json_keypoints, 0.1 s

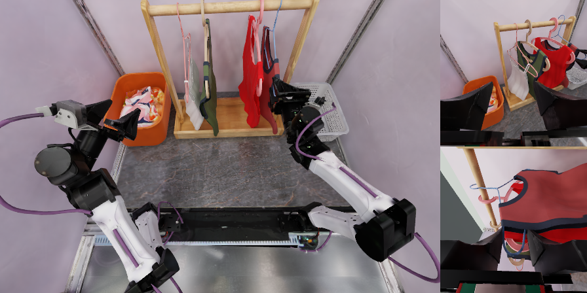R 380 -156 402, 99 3 16, 16 -1 -99, 48. L 227 293 478, 91 -33 24, -33 -94 -6, 85. Camera -111 14 855, 49 3 -87, 1 -100 -3
{"right": {"points": [261.4, -159.9, 382.6, 374.5, -155.8, 434.9, 385.2, -156.6, 368.1]}, "left": {"points": [117.9, 333.0, 449.2, 209.7, 243.3, 475.4, 244.5, 342.4, 481.6]}}

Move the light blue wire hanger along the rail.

{"right": {"points": [270.6, -162.1, 368.9, 386.7, -159.0, 401.4, 390.8, -158.9, 378.1]}, "left": {"points": [117.8, 333.0, 449.3, 209.7, 243.3, 475.4, 244.5, 342.4, 481.5]}}
